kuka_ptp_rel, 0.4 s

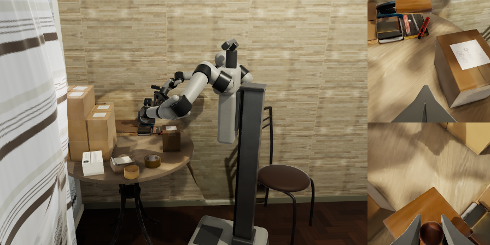R joints -34 59 -33 -101 29 23 -52, 563 -185 233, 26 64 -72, 93 -37 1, 20. L joints -30 60 -46 -110 36 4 -44, 484 60 226, 14 -87 -47, -99 -17 1, 0. Torso joints 686. Base. Camera -341 1728 883, 33 -88 -34, -94 -35 0

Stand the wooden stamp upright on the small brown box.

R: PTP_REL {A1 0.88, A2 5.55, A3 -3.55, A4 -9.59, A5 1.17, A6 -1.56, A7 1.53}
R: GRIP(0.0)
